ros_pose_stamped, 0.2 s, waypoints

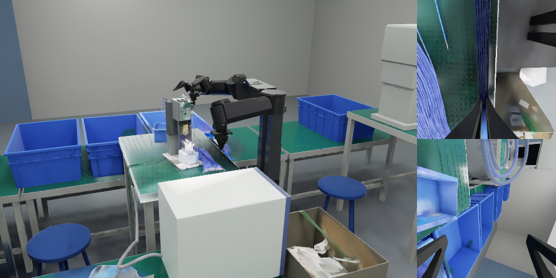R 364 -239 240, 93 1 -37, 37 0 93, 99. L 224 79 33, 2 0 -100, -100 1 -2, 6. Camera 891 1754 739, -32 -88 -34, -94 34 0
right_pose: {position: {x: 0.3638, y: -0.2394, z: 0.2403}, orientation: {x: 0.583, y: 0.590, z: 0.399, w: 0.392}}
right_gripper: {position: 0.0991}
left_pose: {position: {x: 0.2236, y: 0.0793, z: 0.0328}, orientation: {x: -0.705, y: 0.709, z: -0.005, w: 0.006}}
left_gripper: {position: 0.0056}

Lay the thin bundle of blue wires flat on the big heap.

left_pose: {position: {x: 0.2205, y: 0.0804, z: 0.0422}, orientation: {x: -0.656, y: 0.754, z: -0.016, w: 0.015}}
left_gripper: {position: 0.0000}
